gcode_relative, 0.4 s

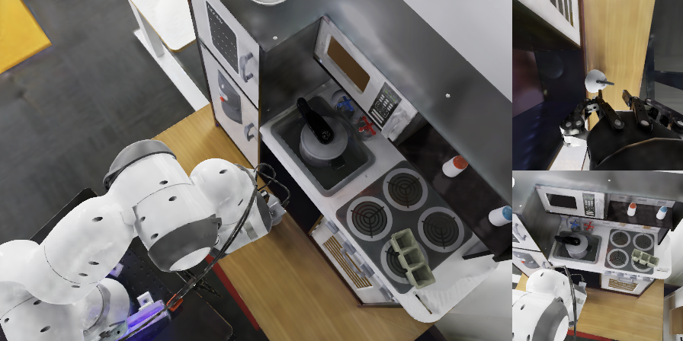R 471 -100 -226, 11 -11 -99, -97 21 -14, 50. Camera 269 -296 1056, 23 21 -95, 67 -74 0

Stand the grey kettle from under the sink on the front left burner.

G91 G1 X-9.6 Y0.6 Z-29.7 A-0.3 B-0.5 C24.8 S50.2
